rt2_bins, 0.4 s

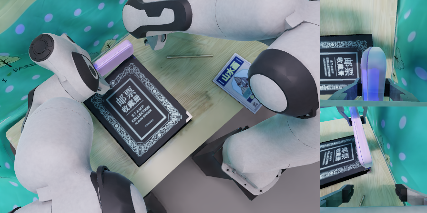R 527 -206 193, 8 31 -95, 96 -27 0, 74. L 526 1 178, 0 -24 -97, 100 0 0, 29. Camera 146 31 1056, 16 -14 -98, -64 -77 0

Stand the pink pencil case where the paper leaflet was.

0 132 185 134 138 125 163 6 128 128 128 128 128 128 184
